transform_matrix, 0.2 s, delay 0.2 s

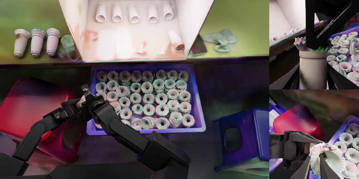R 409 -3 -17, 53 55 -65, 60 -78 -17, 17. L 429 9 -66, 46 -88 10, -79 -46 -42, 46. Camera 107 -176 750, 42 -5 -91, -5 -100 3
right matrix: 0.603 0.600 0.525 0.409 0.299 -0.781 0.549 -0.003 0.739 -0.174 -0.650 -0.017; gripper: 0.017
left matrix: -0.416 -0.785 0.459 0.429 -0.110 -0.458 -0.882 0.009 0.903 -0.417 0.104 -0.066; gripper: 0.046

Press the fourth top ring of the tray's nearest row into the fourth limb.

right matrix: 0.607 0.603 0.517 0.406 0.314 -0.780 0.542 -0.010 0.730 -0.167 -0.663 -0.010; gripper: 0.000
left matrix: -0.426 -0.788 0.444 0.428 -0.099 -0.447 -0.889 0.007 0.899 -0.423 0.113 -0.064; gripper: 0.001
